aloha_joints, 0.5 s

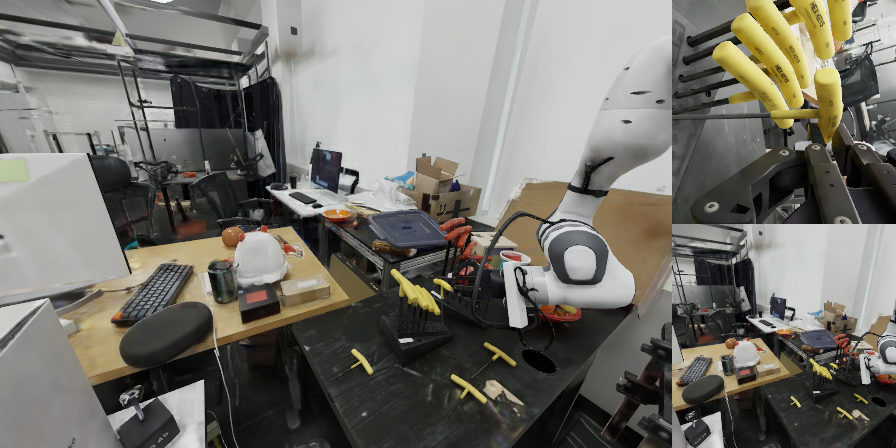R joints -30 48 6 -130 137 113 -73, 574 -78 176, 91 29 -31, 38 -26 89, 13. Camera 329 530 569, 71 -61 -36, -65 -76 1
[-0.531, 0.831, 0.112, -2.266, 2.394, 1.974, -1.270, 0.15]

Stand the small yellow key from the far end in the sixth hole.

[-0.523, 0.948, 0.109, -2.162, 2.447, 1.944, -1.307, 0.00]
